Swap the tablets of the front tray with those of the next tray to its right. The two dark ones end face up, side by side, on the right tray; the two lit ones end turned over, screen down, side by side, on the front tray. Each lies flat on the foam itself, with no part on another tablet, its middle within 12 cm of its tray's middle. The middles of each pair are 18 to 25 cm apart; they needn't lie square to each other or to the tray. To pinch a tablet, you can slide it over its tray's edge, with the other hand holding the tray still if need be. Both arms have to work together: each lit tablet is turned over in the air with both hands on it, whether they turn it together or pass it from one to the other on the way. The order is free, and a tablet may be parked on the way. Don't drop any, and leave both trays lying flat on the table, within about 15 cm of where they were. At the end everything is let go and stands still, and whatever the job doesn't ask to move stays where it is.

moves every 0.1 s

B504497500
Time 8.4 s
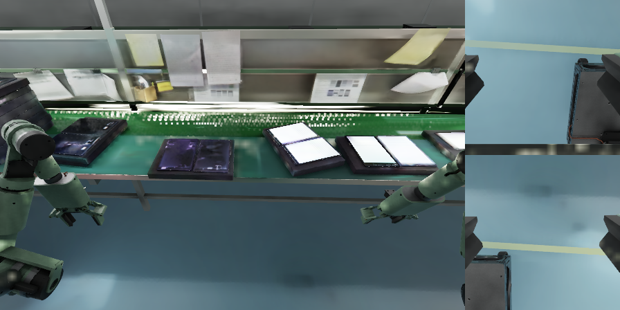C539 R611651353498596528600501502077e632635292 L387651350501600500600499502076e372627307 E500539

L499501498 B508494500
R502500499 L499501498 B511491500
B514489500
B515488500
B516488500
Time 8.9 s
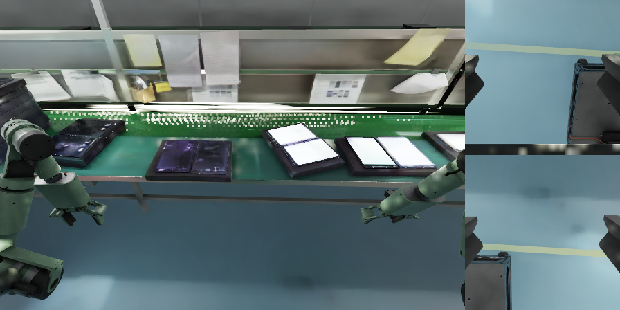C539 R612652354498596528600501503077e632635294 L388651351501600500600499503076e372628307 E500539

B516488500
B516487500
B516487500
B516487500
B516488500
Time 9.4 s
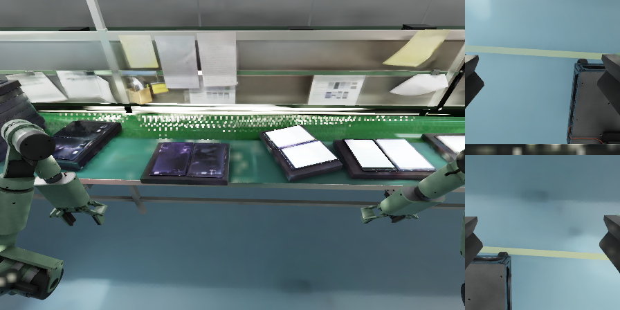C540 R611652350498596528600501502077e631636289 L387652348501600500600499502076e371628305 E500539

B516488500
B516488500
B516488500
B516487500
B516487500
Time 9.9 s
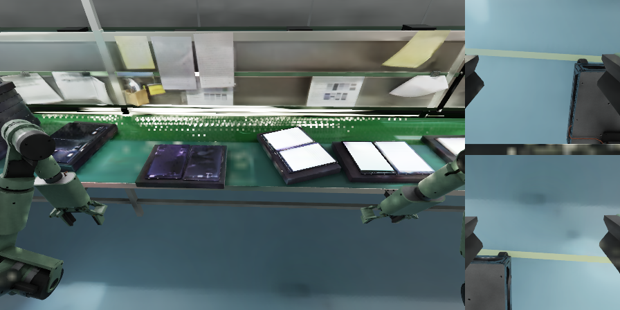C539 R611651354498596528600501502077e632634293 L387650351501600500600499502076e372627308 E500539

B516487500
B516488500
B516488500
B516488500
B516488500
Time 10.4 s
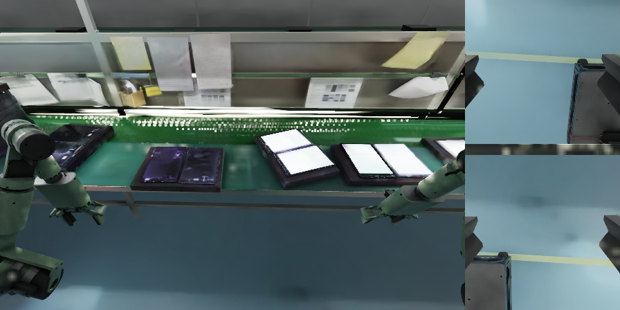C539 R613652354498596528600501503077e633635293 L389651350501600500600499503076e373628306 E500539

B516487500
B516487500
B516487500
B516488500
B516488500
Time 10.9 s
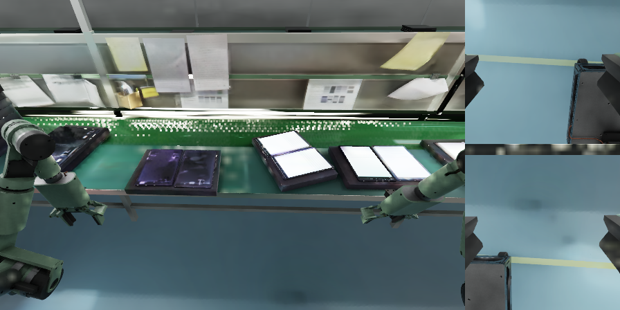C539 R611650353498596528600501503077e632634292 L387650348501600500600499503076e372626304 E500539

B516488500
B516488500
B516487500
B516487500
B516487500
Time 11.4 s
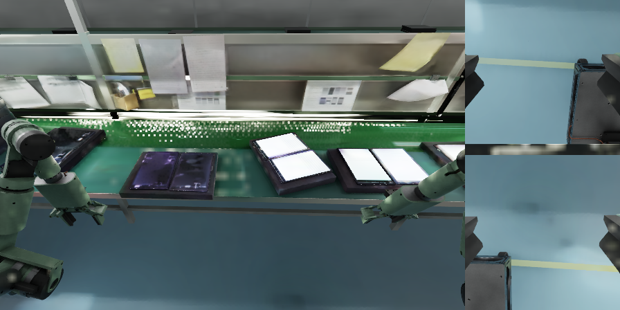C539 R607648358498596528600501503077e627632297 L383648355501600500600499503076e367624311 E500539

B516488500
B516488500
B515488500
B515488500
B515487500
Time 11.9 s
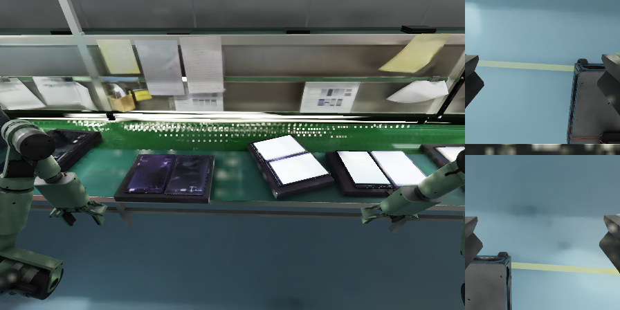C539 R611654349498596528600501501077e630637289 L387653349501600500600499501076e370630306 E500539

B516487500
B516487500
B516488500
B516488500
B516488500
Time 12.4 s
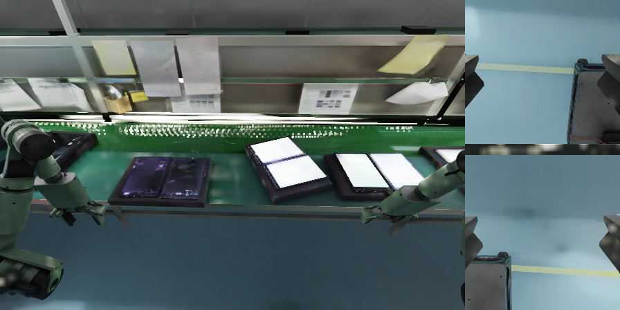C539 R610648354498596528600501502077e630631293 L386647351501600500600499502076e370624308 E500539

B516488500
B516487500
B516487500
B516487500
B516488500
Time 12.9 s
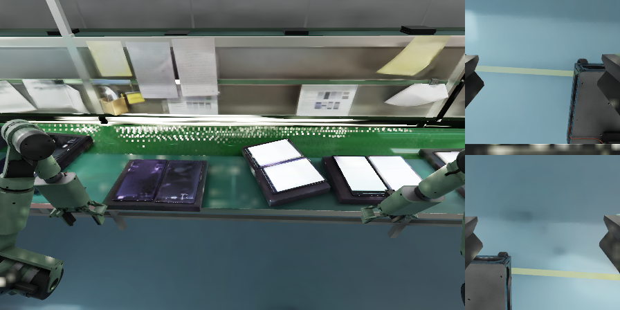C540 R610652352498596528600501502077e630635291 L386651350501600500600499502076e370628307 E500539

B516488500
B516488500
B516488500
B516487500
B516487500
